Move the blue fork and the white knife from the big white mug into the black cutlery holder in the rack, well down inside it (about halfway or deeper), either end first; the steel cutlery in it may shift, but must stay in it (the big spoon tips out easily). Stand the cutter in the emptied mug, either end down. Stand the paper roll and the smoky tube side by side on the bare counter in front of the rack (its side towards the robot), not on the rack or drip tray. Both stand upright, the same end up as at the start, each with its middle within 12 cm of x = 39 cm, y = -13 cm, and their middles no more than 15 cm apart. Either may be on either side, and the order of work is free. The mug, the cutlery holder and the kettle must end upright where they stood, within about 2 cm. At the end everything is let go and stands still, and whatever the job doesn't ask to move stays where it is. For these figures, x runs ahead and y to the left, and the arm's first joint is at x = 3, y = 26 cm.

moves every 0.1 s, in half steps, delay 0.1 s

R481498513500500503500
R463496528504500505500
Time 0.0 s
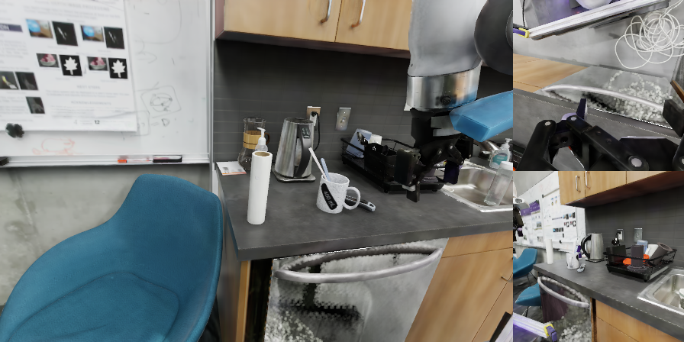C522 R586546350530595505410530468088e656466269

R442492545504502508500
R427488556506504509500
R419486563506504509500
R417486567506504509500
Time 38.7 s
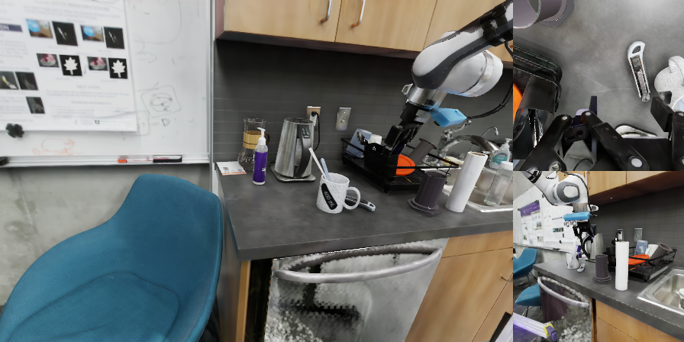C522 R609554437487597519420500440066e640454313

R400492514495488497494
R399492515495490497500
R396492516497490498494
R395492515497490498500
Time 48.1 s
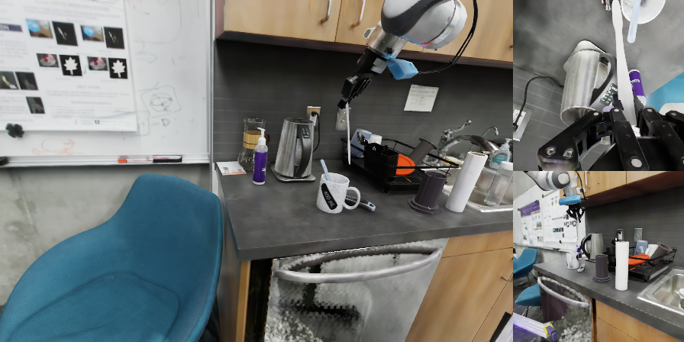C522 R573519447471589536430506429017e637454314

R585478532516500509490
R585476532516500509490
R585476532517500507490
R584476534517502507490
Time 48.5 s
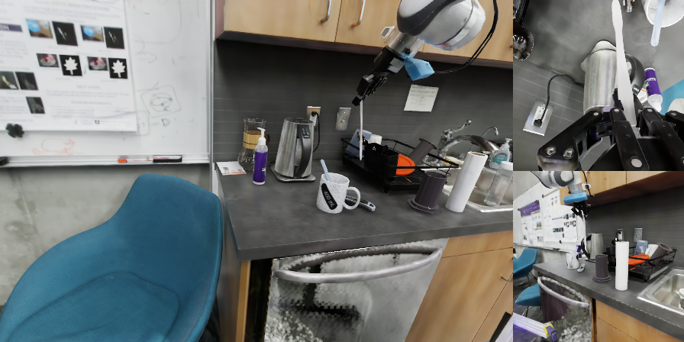C522 R585516452470586541428508431017e640454312

R584476534517502507490
R584476534517500507490
R584476534517500507490
R585474535517500507490
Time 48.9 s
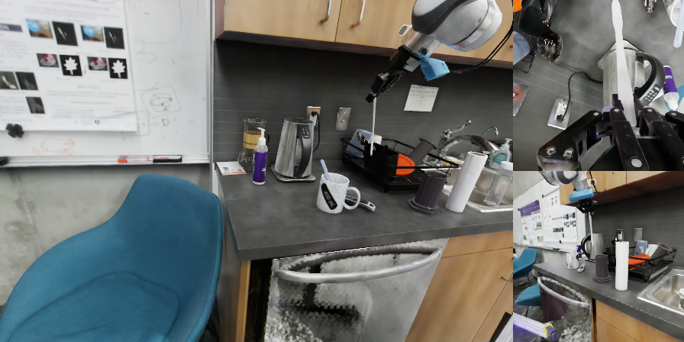C522 R598514457470583546426510433017e642454311

R584474534518502505490
R561480525515500506490
R553480525514500505490
R547482523514500505490
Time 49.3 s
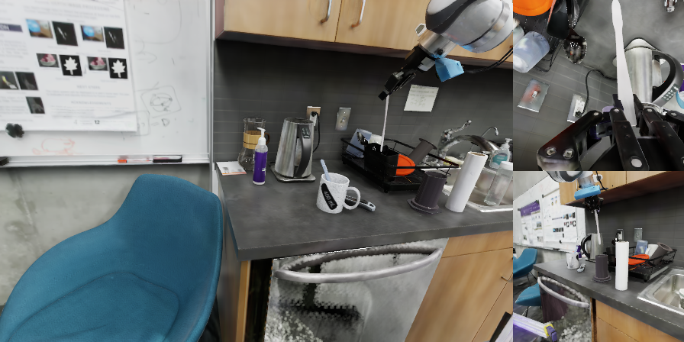C522 R608511461469581550425512435017e643454311

R547480523514500505490
R543482523512500504490
R538482519512498504490
R531482519510498502490
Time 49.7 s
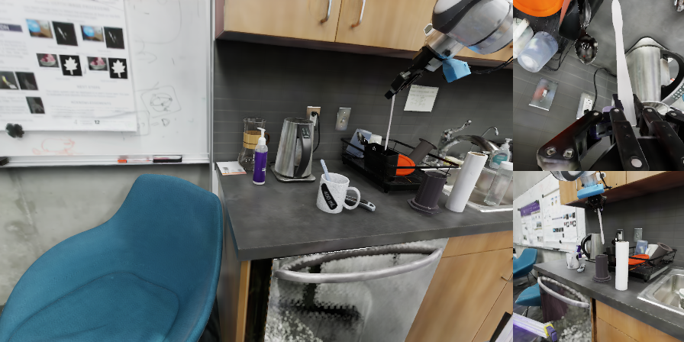C522 R614511463469579553424513436017e644454311

R528480519510498502490
R526480518512498501490
R525482520512498501490
R528482519510498502490
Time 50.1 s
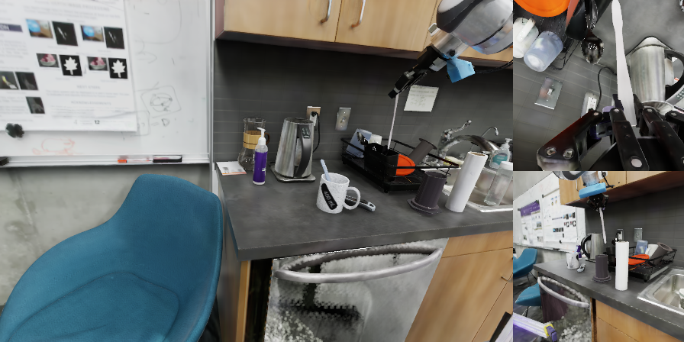C522 R616510464469578554424514437017e644454311

R525484520510500502490
R520484516510500502490
R514486515509498501490
R510488514509498501490
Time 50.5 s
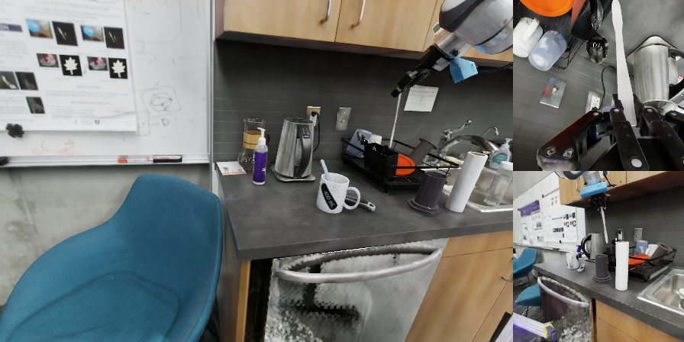C522 R618509464469578555423514437017e645454311

R510488514509498501490
R510488514509498501490
R509492511507498500490
R507496507
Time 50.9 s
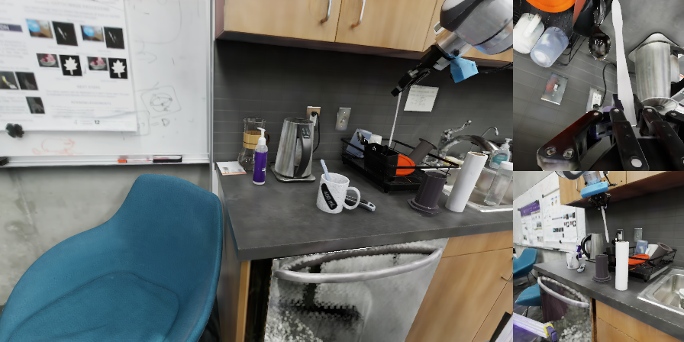C522 R619508465468576557424515437017e645454311

R504498505
hold
hold
hold
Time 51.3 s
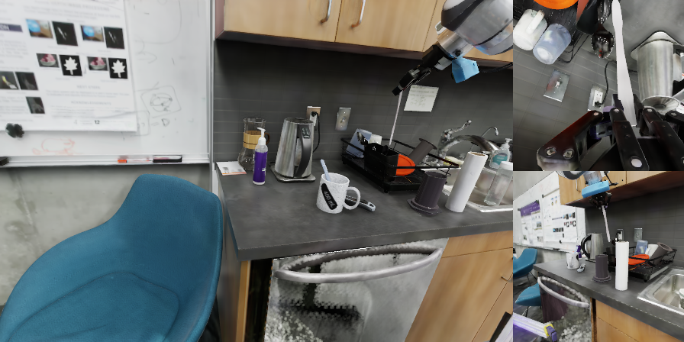C522 R620507466468575558424516437017e645454311

R504524501
R508544499
R513568499
R512584496
R511590495
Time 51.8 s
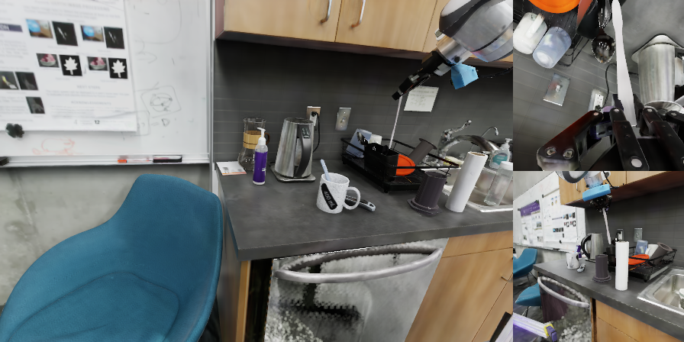C522 R622514466468575558424516437017e644454312

R508586496
R501562496
R498554496
R495546497
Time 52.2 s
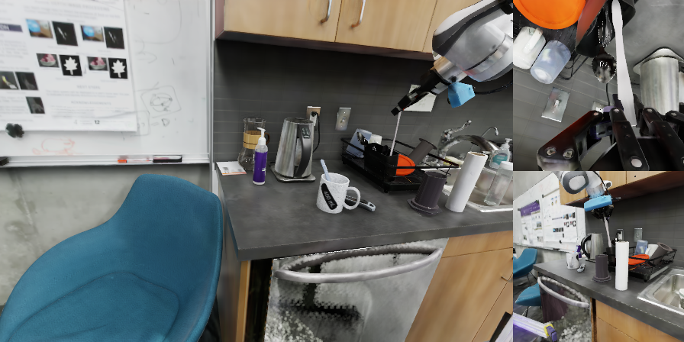C522 R624525466469575558424516437017e644454315

R495544497
R496540495
R496534495
R495528497
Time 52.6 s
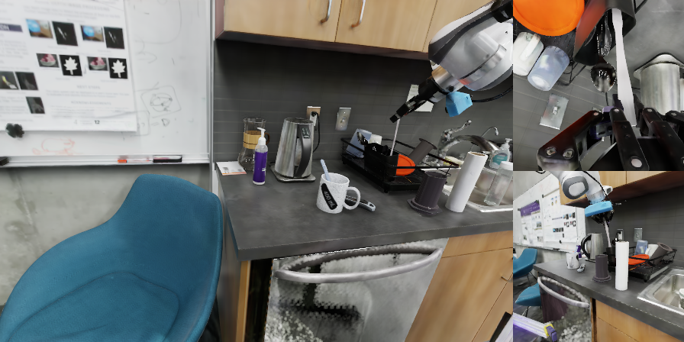C522 R624531466468575558424516437017e643454317

R495524497
R493522495
R493524495
R493524495
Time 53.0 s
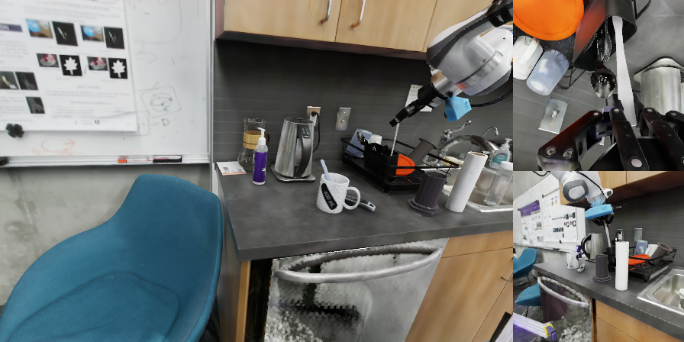C522 R625534466468575558424516437017e643454318

R492518497
R492512497
R492506497
R491504496
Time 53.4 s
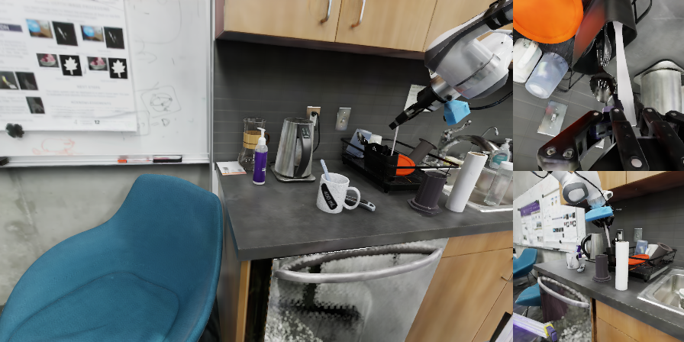C522 R625536466468575558424516437017e642455319

R491504496
R492504497
R495502497
hold
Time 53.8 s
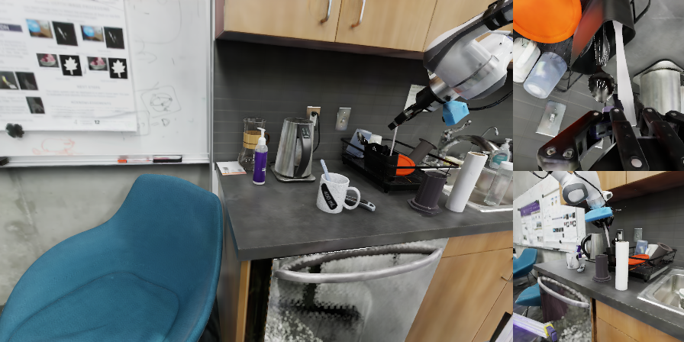C522 R624537466468575558424516437017e642455319

hold
hold
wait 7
R500498497499500502524
R500498497499500502524
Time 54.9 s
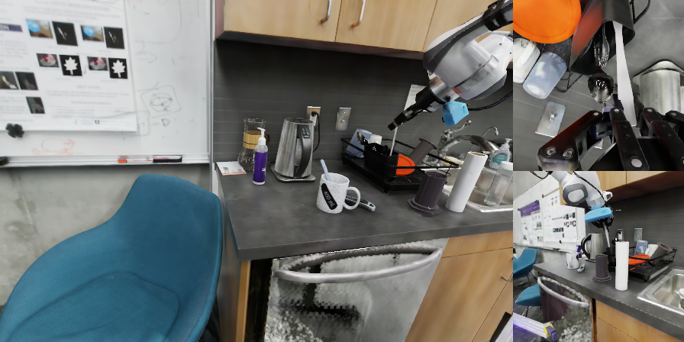C522 R624537466468575558424516437017e642455319

R500498497499500502524
R500500497499500502514
hold
hold
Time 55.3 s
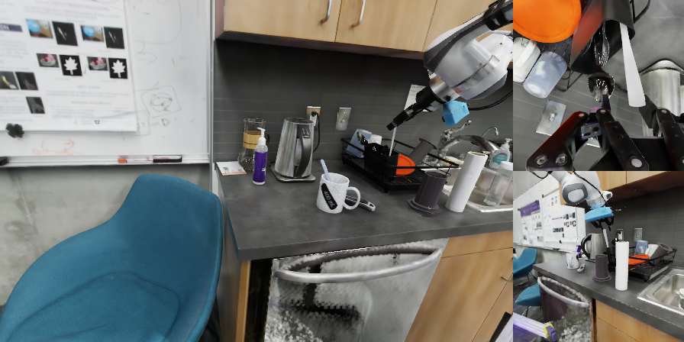C522 R624536466468575558424516437041e643455319

hold
hold
hold
hold
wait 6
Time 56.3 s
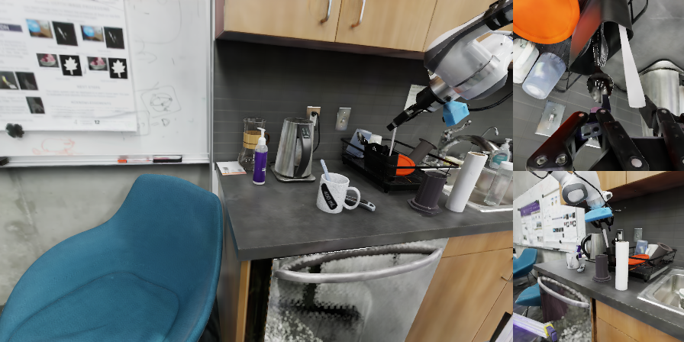C522 R624537466467575557424515437041e643454318

R502472497
R506448492
R487438481495502497500
R469438471487504494500
R446468469482506490500
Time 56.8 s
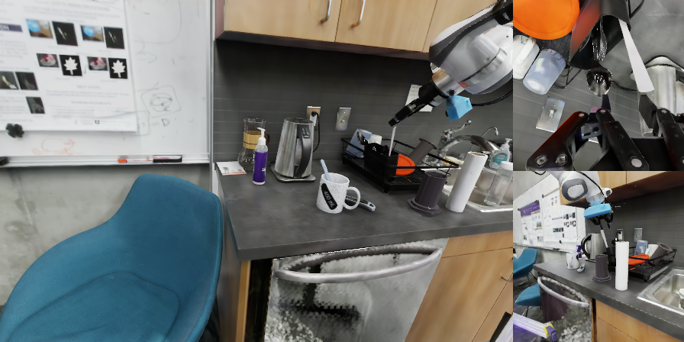C522 R623530463467576556424514436041e644454315

R432498472481506489500
R428524477479508488500
R429538480478510487500
R432544482476510486500
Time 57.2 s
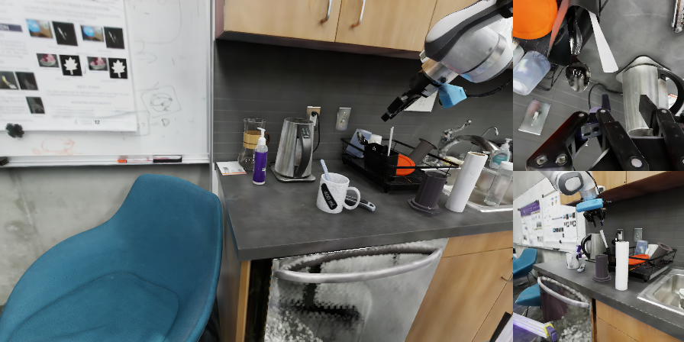C522 R611529457470582548424510436041e643454312

R433546485477510484500
R432546489477510484500
R431542494477510484500
R430542495479510485500
